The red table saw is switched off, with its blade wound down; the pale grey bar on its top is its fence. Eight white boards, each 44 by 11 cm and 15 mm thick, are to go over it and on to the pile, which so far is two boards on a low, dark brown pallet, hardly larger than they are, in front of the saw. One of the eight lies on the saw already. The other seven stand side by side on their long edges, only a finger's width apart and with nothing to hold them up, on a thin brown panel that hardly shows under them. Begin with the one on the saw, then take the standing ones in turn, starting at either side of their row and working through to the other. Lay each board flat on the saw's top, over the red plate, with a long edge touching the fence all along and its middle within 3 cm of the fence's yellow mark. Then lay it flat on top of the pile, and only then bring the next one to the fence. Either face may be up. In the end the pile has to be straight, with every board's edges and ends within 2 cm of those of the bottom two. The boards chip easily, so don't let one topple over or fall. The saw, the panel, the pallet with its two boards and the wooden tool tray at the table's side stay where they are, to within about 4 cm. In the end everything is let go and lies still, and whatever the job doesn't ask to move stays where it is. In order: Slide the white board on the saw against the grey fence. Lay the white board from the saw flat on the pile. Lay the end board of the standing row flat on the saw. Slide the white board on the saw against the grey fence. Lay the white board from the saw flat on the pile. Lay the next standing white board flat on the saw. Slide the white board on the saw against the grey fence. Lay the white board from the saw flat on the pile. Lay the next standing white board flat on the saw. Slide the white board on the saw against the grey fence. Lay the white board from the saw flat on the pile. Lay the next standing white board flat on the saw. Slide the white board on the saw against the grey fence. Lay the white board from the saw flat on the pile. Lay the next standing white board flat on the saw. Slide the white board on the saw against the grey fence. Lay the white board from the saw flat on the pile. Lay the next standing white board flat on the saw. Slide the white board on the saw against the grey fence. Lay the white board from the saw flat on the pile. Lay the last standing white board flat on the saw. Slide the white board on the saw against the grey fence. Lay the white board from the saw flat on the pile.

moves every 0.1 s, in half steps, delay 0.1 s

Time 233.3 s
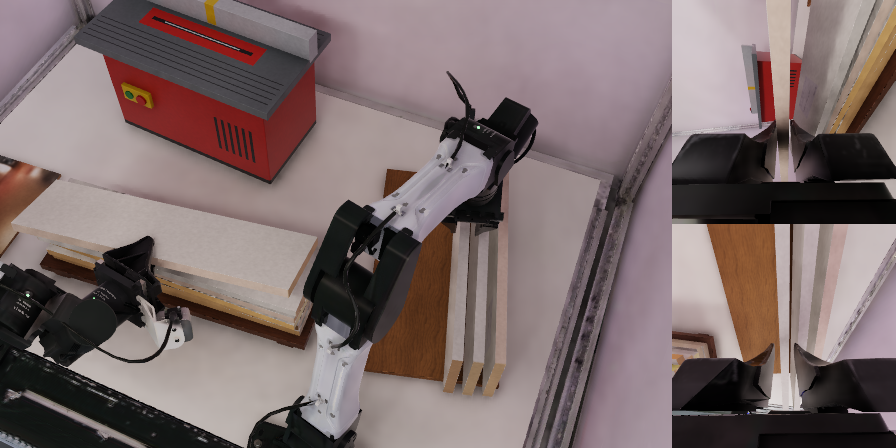C555 R551730413508591542599498486026 L437721393559520578500597475016

L474556506520490508490
L470554508520490510490
L468560507519490513490
L466564508520490515490
L466562508520490515490
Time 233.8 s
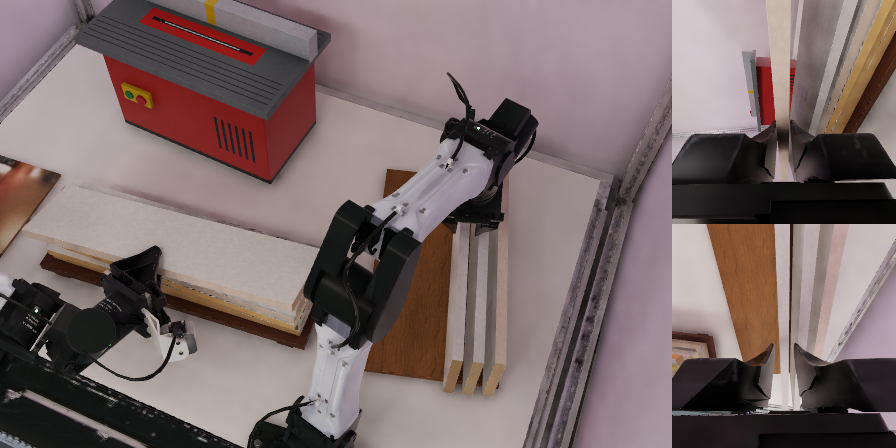C555 R551730413508590542599498486026 L438724392561517577501597478016

L466562508520490515490
L466560508520490515490
L465554510518490514490
L461550512515488513490
L462546514515488513490
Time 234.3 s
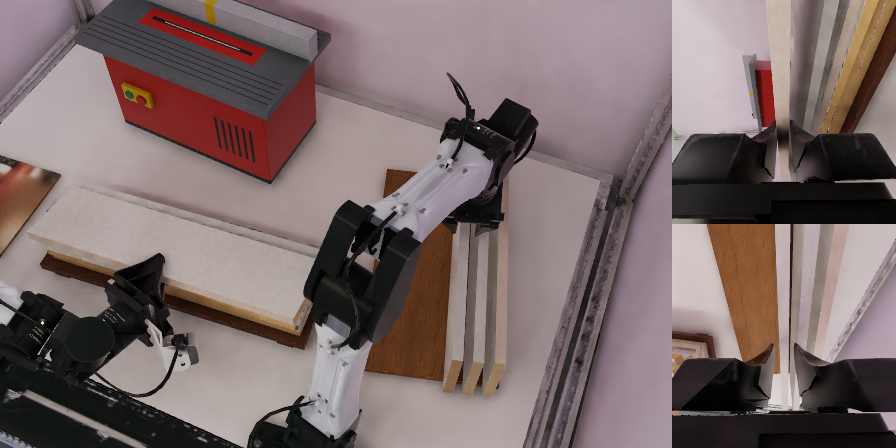C555 R551730413508590542599498487026 L439726391563515577500598481016

L462546514513486514490
L460548515513488514490
L460550515514486515490
L462546514511488514490
L472530511509490509490
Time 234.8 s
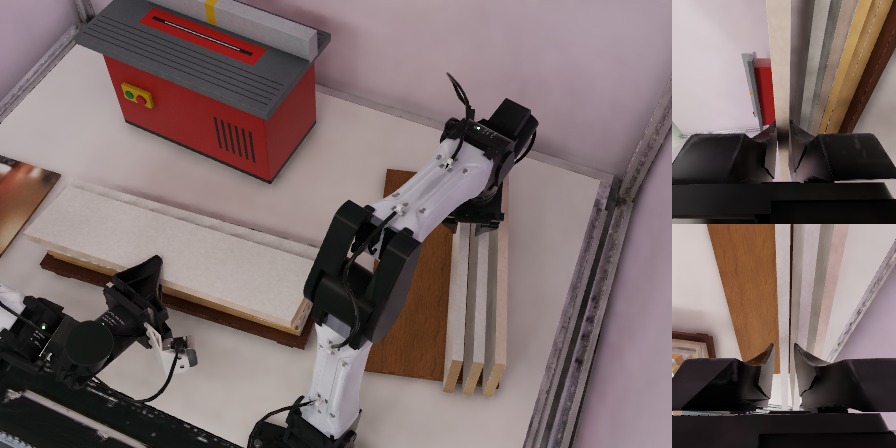C555 R551730413508590542599498487026 L436731392560514579495599486016

L483508506503492501490
L487508506
L493508503
L496508502
L498506501
